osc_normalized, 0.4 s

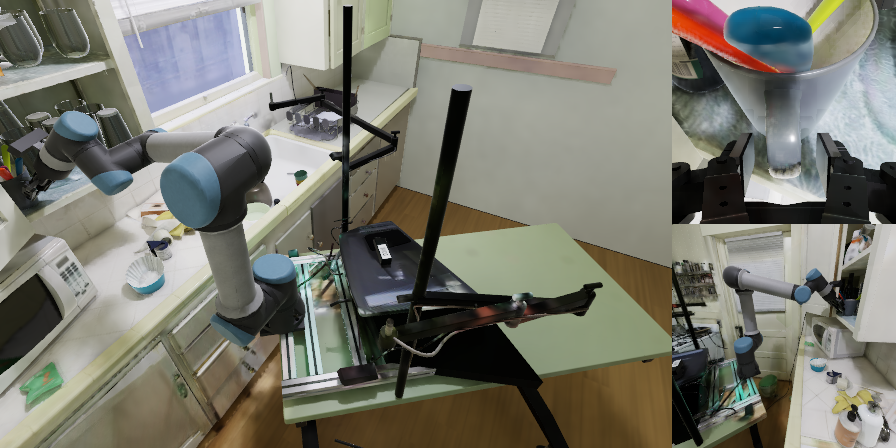R 601 -216 414, 72 -19 -67, -25 -97 0, 38. Camera -62 674 954, -13 -75 -65, -99 17 0

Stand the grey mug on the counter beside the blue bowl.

[0.003, -0.004, -0.002, -0.011, 0.006, 0.001, 0.99]
